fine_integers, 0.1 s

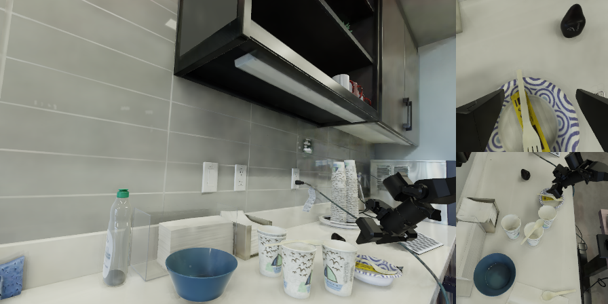R 376 -239 97, 67 -23 -70, -37 -93 -6, 77. Camera 151 564 295, 75 -66 8, -66 -75 6
37556,-23883,9739,27542,-5693,11667,7748

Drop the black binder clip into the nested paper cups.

37512,-25444,9128,27502,-8287,10599,7762
